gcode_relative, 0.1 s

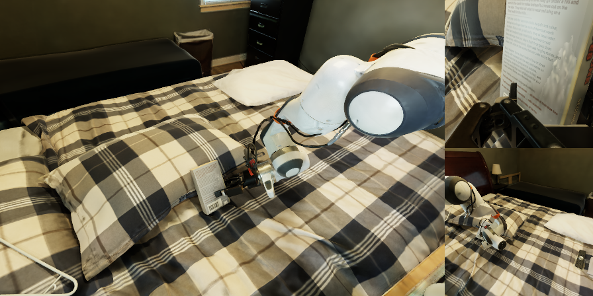R 596 285 70, 28 90 -32, 77 -41 -49, 65. Camera 151 488 729, 66 -33 -67, -45 -89 0

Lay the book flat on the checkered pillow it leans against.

G91 G1 X-5.2 Y-1.3 Z4.3 A-0.2 B0.2 C0.1 S64.2
